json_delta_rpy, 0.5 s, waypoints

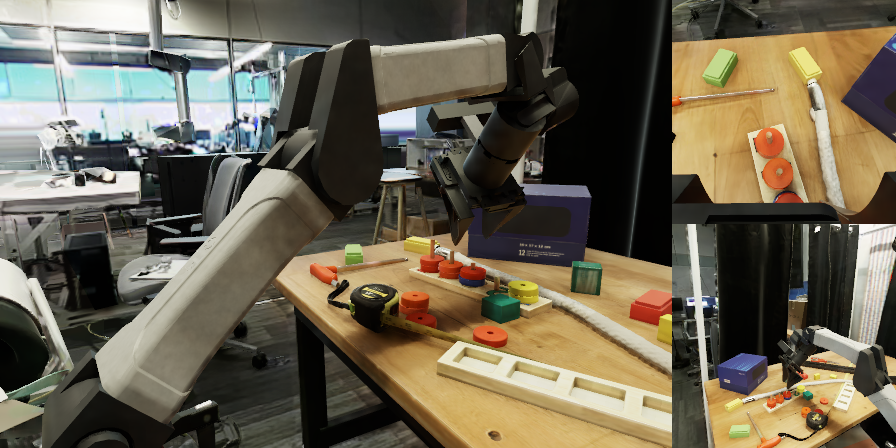R 516 80 85, 27 67 -69, 95 -29 10, 48. Camera 14 -326 234, 54 82 -20, 83 -55 -2

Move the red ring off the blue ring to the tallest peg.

{"arm": {"position": {"x": 0.8, "y": -7.0, "z": -33.0}, "rotation": {"roll": 1.1, "pitch": 4.4, "yaw": 0.3}}}
